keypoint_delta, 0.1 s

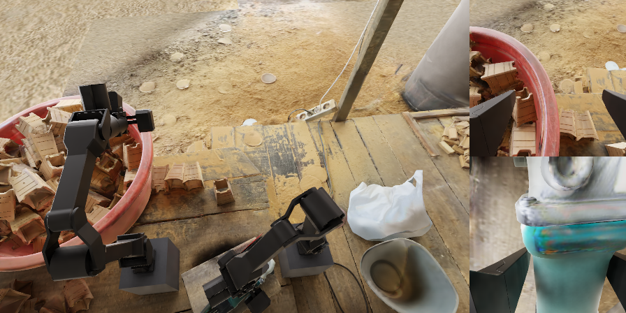R 7 875 104, 2 100 1, 61 -1 -79, 60. L -339 550 516, -8 64 76, 99 0 10, 86. Camera 1009, -2 83 56, 100 2 0

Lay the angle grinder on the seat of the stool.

R500501500485500520516500479 L502506511510514483510503504
